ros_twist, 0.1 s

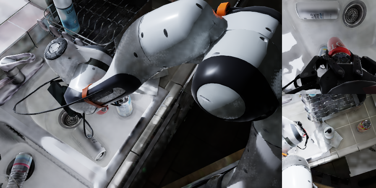R 485 305 -47, 5 -17 -98, 94 34 -1, 62. Camera 17 319 754, 46 -19 -87, -39 -92 0

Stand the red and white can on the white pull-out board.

twist: {linear: {x: 0.000, y: -0.001, z: 0.005}, angular: {x: 0.00, y: 0.00, z: 0.00}}
gripper: {position: 0.062}
